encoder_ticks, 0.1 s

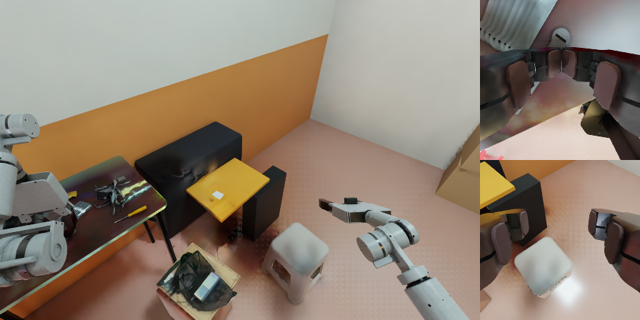R joints 111 -87 70 82 -9 -54 -159, 734 -429 -26, 76 -1 -65, 0 -100 1, 101. L joints -133 -81 80 -75 -1 119 -1, 533 639 28, 0 -1 -100, 22 -98 1, 15. Torso joints 290. Base. Camera 57 1 779, 77 0 -64, 0 -100 0
3309,1056,2849,2978,1949,1435,242,101,537,1130,2954,1192,2042,3403,2039,15,290,0,0,2048

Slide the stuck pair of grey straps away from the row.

3309,1056,2849,2978,1949,1435,242,101,527,1136,2972,1218,2025,3388,2072,15,290,0,0,2048
